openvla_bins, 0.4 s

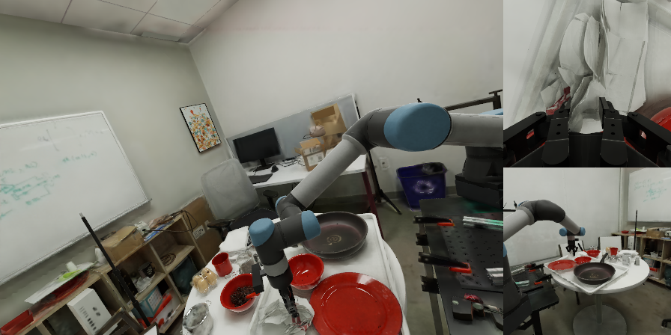R 129 437 637, 36 91 21, -5 -21 98, 28. Camera 650, -35 -91 -21

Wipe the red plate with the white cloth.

128 128 129 128 128 128 1
